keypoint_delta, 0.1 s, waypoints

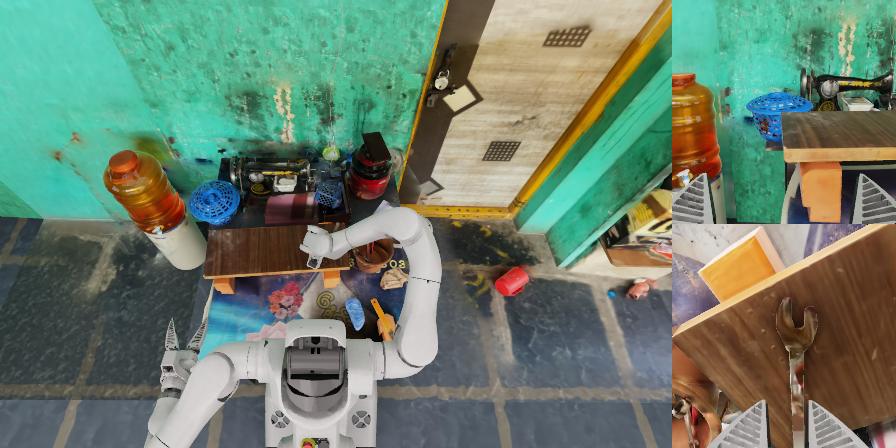R 9 1309 678, 16 89 43, -92 -3 39, 28. L -489 1310 363, -4 21 98, 100 0 4, 108. Camera 1507, 2 86 51, 100 -3 0

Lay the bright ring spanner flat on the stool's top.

R559483516479519455485509481 L500501500504498500496498500
